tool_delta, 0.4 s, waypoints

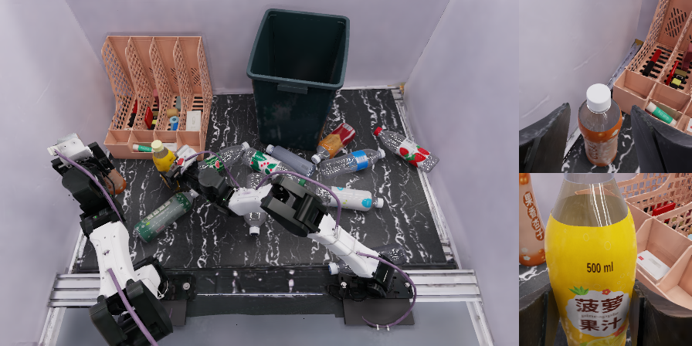R -300 836 524, -81 -13 57, 57 -1 82, 52. L -476 691 467, -52 1 85, 85 0 52, 55. Camera 954, -1 86 51, 100 2 0

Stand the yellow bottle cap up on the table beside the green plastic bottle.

R499490497502504501461 L500500500500500500501
